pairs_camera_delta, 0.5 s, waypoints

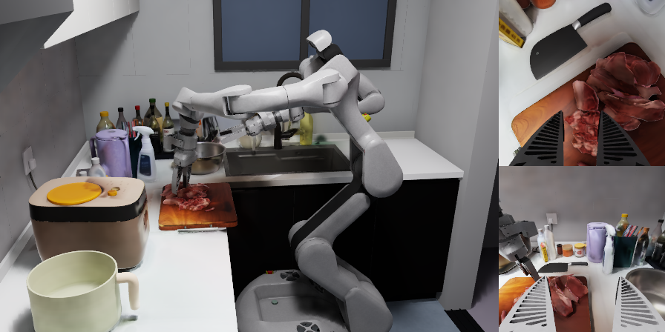R -116 -125 2124, -93 36 2, -10 -32 94, 119. L -277 85 1956, -18 89 42, 46 -30 83, 63. Base. Camera 855, 0 -94 -34

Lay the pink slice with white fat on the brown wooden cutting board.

R: position x=+0 y=+0 z=+0 | L: position x=-6 y=-2 z=+12 rotation rx=-0.4 ry=+0.0 rz=-1.3 grip=+1 | base forward=+0 left=+0 turn_left=+0.0
